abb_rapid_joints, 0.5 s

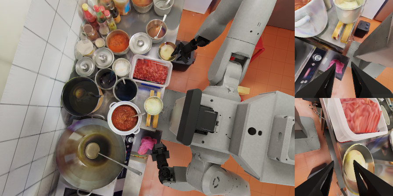R joints -9 -117 84 137 -9 9 -22, 193 -375 297, 56 43 -71, 83 -28 49, 51. L joints -53 11 23 -152 -26 25 83, 175 198 331, 27 -58 -77, -91 -42 0, 40. Camera 280 15 1422, 2 -7 -100, -97 -23 -1
T_ROB_R: MoveAbsJ [-9.0,-116.7,83.8,137.0,-9.5,9.2,-21.5], vmax, fine, tool0;
T_ROB_R: g_MoveTo 51.2;
T_ROB_L: MoveAbsJ [-53.2,11.1,22.7,-151.7,-26.2,25.1,82.7], vmax, fine, tool0;
T_ROB_L: g_MoveTo 40.4;

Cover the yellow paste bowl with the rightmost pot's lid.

T_ROB_R: MoveAbsJ [-9.6,-128.3,74.9,139.4,-22.0,16.4,-7.1], vmax, fine, tool0;
T_ROB_R: g_MoveTo 52.0;
T_ROB_L: g_MoveTo 41.2;
